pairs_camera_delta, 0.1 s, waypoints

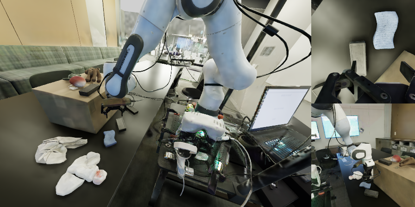R -272 88 650, -18 85 50, -89 8 -46, 87. Camera 595, 15 -84 -53

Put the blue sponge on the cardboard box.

position x=-7 y=+33 z=-27 rotation rx=-0.2 ry=+5.2 rz=+1.0 grip=+1
